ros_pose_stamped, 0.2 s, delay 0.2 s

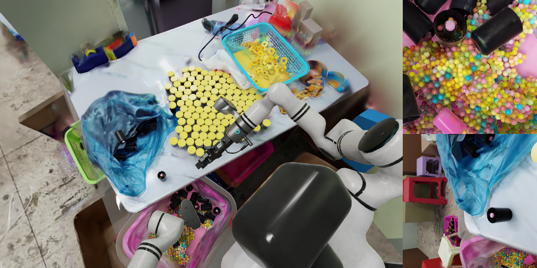R 300 -74 134, 14 81 -58, -10 -57 -82, 26. L 228 151 -115, -2 6 -100, -95 30 4, 3. Camera 127 98 838, 32 -31 -89, -70 -72 0
right_pose: {position: {x: 0.2996, y: -0.0738, z: 0.1337}, orientation: {x: -0.884, y: 0.074, z: -0.039, w: 0.459}}
right_gripper: {position: 0.0256}
left_pose: {position: {x: 0.2275, y: 0.1509, z: -0.1148}, orientation: {x: -0.592, y: 0.805, z: 0.029, w: 0.007}}
left_gripper: {position: 0.0025}

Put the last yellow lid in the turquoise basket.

right_pose: {position: {x: 0.2994, y: -0.0737, z: 0.1336}, orientation: {x: -0.885, y: 0.074, z: -0.039, w: 0.459}}
right_gripper: {position: 0.0255}
left_pose: {position: {x: 0.2285, y: 0.1512, z: -0.1128}, orientation: {x: -0.592, y: 0.805, z: 0.028, w: 0.008}}
left_gripper: {position: 0.0000}
